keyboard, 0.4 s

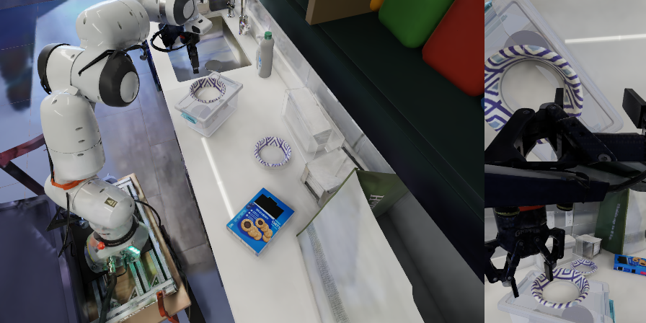R -194 728 954, 0 100 -5, -27 5 96, 64. Camera 949, 0 83 56, 100 0 0

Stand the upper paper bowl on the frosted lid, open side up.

> a6 r1 s1 z24
